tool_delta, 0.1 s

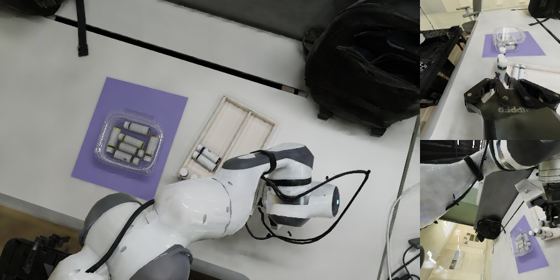R 11 1242 107, -79 59 15, 26 11 96, 22. Camera 1334, -1 98 19, 100 1 0

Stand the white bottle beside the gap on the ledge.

R503500518501527487478
